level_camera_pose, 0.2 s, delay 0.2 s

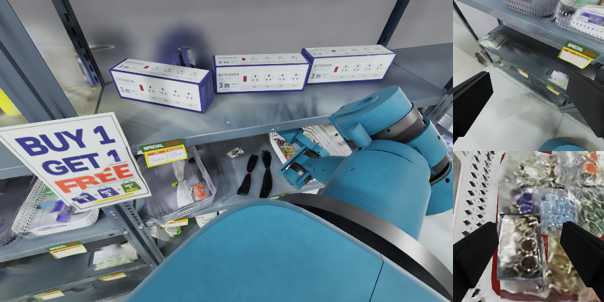R 309 720 789, 52 84 17, 27 3 -96, 60. L -563 655 37, -59 62 52, 66 0 75, 72. Base. Head -49 46. Camera 772, 0 72 69, 100 0 0
R577680447552584517527503404060 L359664259441562552566500575072 B500500500 E500500

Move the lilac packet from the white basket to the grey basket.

R580679443553583520531503405060 E501500
